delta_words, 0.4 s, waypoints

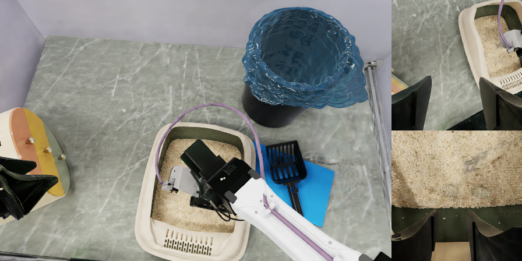R 68 701 75, -11 99 2, 17 0 98, 37. L -279 462 92, 52 50 69, 85 -27 -45, 60. Camera 770, 0 94 34, 100 0 0

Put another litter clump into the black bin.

R down 49 near 5 ccw 1 tipright 1 open 1 L right 0 tipaway 0 open 1
